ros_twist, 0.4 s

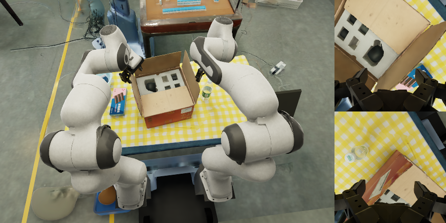R 450 -190 375, -2 12 -99, -76 65 9, 85. L 482 171 374, 9 -16 -98, -75 64 -17, 85. Camera -194 36 1192, 48 -2 -88, -8 -100 -1

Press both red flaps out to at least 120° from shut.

right_twist: {linear: {x: 0.025, y: 0.027, z: -0.004}, angular: {x: 0.01, y: 0.00, z: -0.13}}
right_gripper: {position: 0.085}
left_twist: {linear: {x: -0.034, y: 0.030, z: -0.001}, angular: {x: 0.02, y: 0.05, z: -0.13}}
left_gripper: {position: 0.085}
